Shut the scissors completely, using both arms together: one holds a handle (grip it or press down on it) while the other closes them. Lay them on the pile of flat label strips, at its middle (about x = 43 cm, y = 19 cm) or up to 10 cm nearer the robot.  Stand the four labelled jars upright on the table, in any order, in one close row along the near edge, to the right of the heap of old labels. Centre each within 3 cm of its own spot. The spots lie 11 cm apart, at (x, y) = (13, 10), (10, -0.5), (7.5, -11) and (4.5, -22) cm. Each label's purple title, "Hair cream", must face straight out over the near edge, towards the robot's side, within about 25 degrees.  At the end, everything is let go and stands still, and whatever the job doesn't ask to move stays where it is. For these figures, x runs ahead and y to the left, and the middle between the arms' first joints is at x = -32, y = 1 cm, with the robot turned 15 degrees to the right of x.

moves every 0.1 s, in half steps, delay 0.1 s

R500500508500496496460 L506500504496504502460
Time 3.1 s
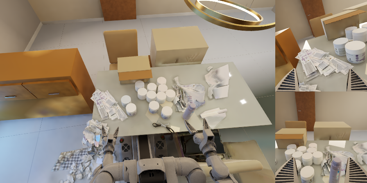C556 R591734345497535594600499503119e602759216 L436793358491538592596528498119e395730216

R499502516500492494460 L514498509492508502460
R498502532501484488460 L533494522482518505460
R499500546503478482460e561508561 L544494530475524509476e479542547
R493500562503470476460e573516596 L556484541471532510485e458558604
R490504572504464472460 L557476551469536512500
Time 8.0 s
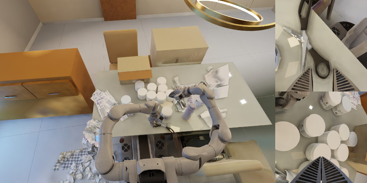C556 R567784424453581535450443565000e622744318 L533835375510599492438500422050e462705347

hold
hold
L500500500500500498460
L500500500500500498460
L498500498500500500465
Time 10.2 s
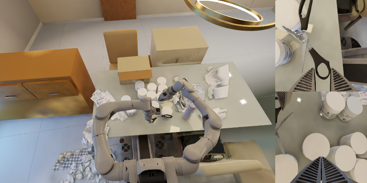C556 R540798419463592509458475587000e609736335 L520809371513599500504499400036e442694345

R414520495474512495500 L450490505502438502490e475460487
R437534489482508495500 L445482511504434502490e473448480
R461542486490504497500 L445480511504428500490e473434475
R483552481494504498500e500494500 L453478515504438500490e477434475
R495562474e514494495 L461476522506448502490e485442475
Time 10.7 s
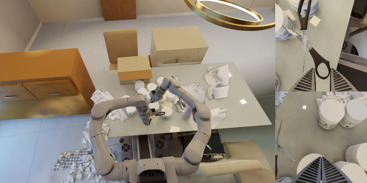C556 R525807415465594498463489592000e598731344 L511809368512599502541497409036e438688343

R504524492 L481478525506472500490
R508510498 L497486518504494498490
R508508496 L502494506
R508508496 L502496504
R508510496 L500496504
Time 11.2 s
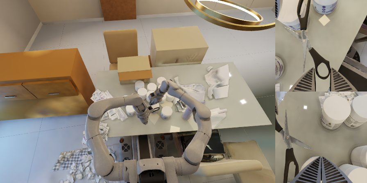C556 R524808415465594499463488592000e599731344 L508807371511599506552500414036e437683340

R508510496 L500496504
R506504498 L500498504
R504502500
hold
hold
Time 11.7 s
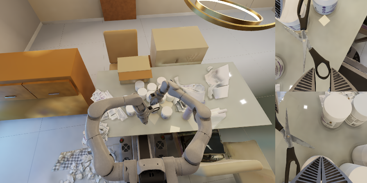C556 R525809414466594498464489593000e600730343 L508807371511599506552500414036e437683340

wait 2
R515506491500500504500
R531508480500502506500
R542512462500502506500
R541512452498500508500
R535510446497500510500e561490453
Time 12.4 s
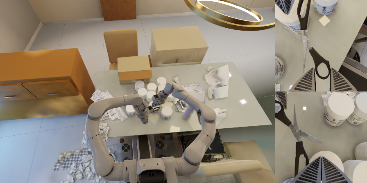C556 R531809410462593499465486593000e608730338 L508807371511599506552500414036e437683340

R531508444497500510500e559488449
R521494449501500510500
R513496447501500510500
R503502438497500510500
R498510432495500512500
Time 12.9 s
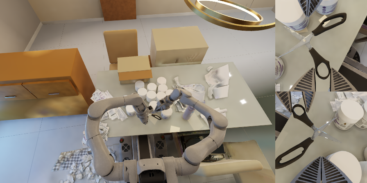C556 R536809396453588499466483593000e621729325 L508807371511599506552500414036e437683340

R492512431497500512500
R490514431497500510500
R480512435497500510500
R473512438495500510500
R473512446496500508500
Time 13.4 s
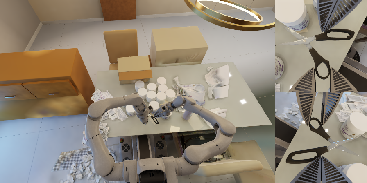C556 R531809382444583499468480593000e628730315 L508807371511599506552500414036e437683340

R474512457
R476510467
R477510473
R481510477
R481510479
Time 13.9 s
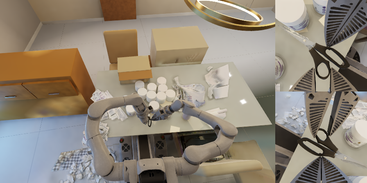C556 R525809377443582499469479593000e629730313 L508807371511599506552500414036e437683340

R501510490
R516508499
R528508508
R533510514
R522510507
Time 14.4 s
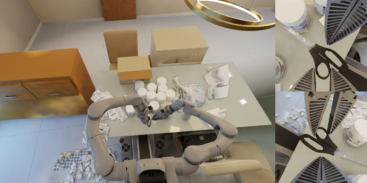C556 R528809379443582498469480593000e629730313 L508807371511599507552500414036e437683340

R510510499
R504510494
R504510492
R504510492
R504510492
R502506496
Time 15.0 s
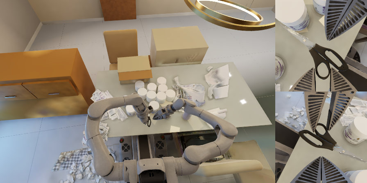C556 R529810379443582498469480593000e629730312 L508807371511599506552500414036e436683340

hold
hold
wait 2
R502494500 L482494505498498494490
R504488500 L465490512497496486490
R508480500 L433494518497496486490
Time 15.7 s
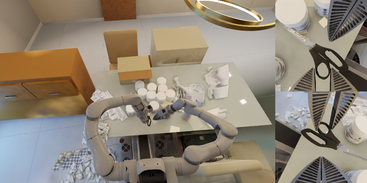C556 R530810379443582497468481593000e629731312 L508805373515599507552498415036e432683339

R508470502 L413500521497494490490e414512467
R510460507 L394504526496492496490e428502462
R514458509 L386498540498490500490
R519460515502500496500 L380500539498490502490
R523462519502498492500 L380502539498490500490
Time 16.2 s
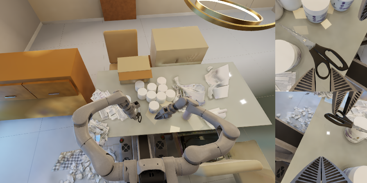C556 R534804378444583496468482593000e630729311 L482804383521598507557494418036e413686331

R529468528503498490500 L380506536498490500490
R530476534503500488500 L382506536498490500490e466488466
R532480538503500486500 L382504536498490502490e476482471
R532480538501498484500 L389486554504490500490
R532480538501496484500 L387492548502490500490
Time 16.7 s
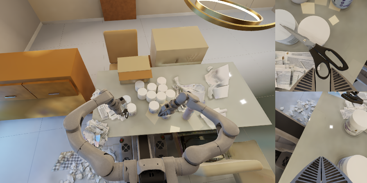C556 R543801384455589495464487592000e628726316 L453805393520598507562493422036e404686324

R530480538503496484500 L385496544500490498490
R530482536503498486500 L389498546502490498490
R530482536503498486500 L389504546502490500490
R532482536503498484500 L396524542502492500490
R532482534501498484500e482454529 L402542539500492500490
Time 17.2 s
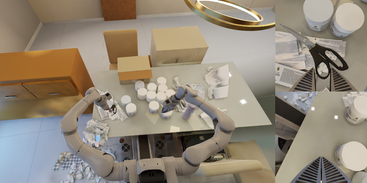C556 R552799391468594493460493591000e624722324 L425806404520598510568493427036e402689323

R532480538503498484500 L429574522
R528466546507496486500 L449594515
R526472537503496486500 L468594502498500506490
R524472535503496488500 L476586497497500510490e507550518
R518472533505498490500 L490564497499502514490e507536514
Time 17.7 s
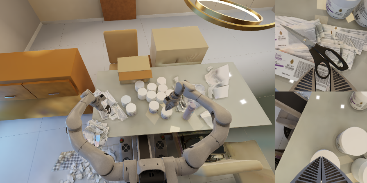C556 R561798397481598492457499590000e619713330 L413823410517598511570496428036e405697328

R515478525502498492500 L491556487497500520490
R511484519502498494500 L499536488497500512490
R507484516 L503526490
R504490508e494474504 L498516492
R502492504e494476502 L500510496
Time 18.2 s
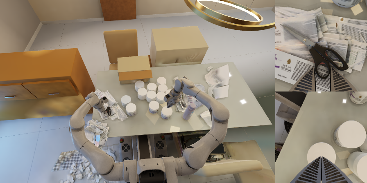C556 R564797400486599492456501590000e617708332 L411831409509599510570500429036e406701330

R495480512 L500506498
R498488508 L500504498
R498492504 L500504498
R498492504 L500504498
R498496502
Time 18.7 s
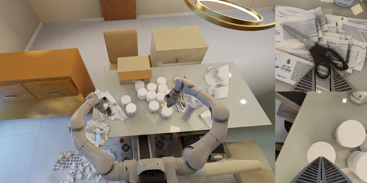C556 R564795401486599493456500590000e617705332 L412832409509599510570500429036e406702330

hold
hold
hold
R500502500500500498540 L500500500500500500514
R500506500500500498540 L500500500500500500507
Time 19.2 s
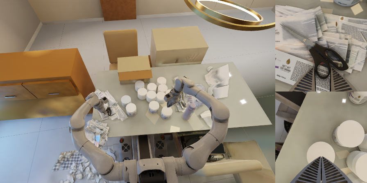C556 R564795401486599493456500590013e616704332 L412832408509599510570500429036e406701330

R500510500500500500540 L500480500500500500506
R502514500498500500540e494478504 L500460500
R504520498498500498540e492474504 L500428500500502502500
R499502510504498498540 L502406500500506504500
R498508504502500500540 L528398506500520506500
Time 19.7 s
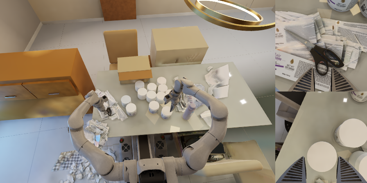C556 R564798401486599493456500590091e615702333 L413820408509599509568500427041e407696329

R500516500500500500529 L550402507500534508500
R502520498498500500513e492484504 L584428511501554512500e526460505
R502524494e492482506 L605452514503566514500e535470516
R498506508 L622482507499572514500
R500510506 L620494509499576516500
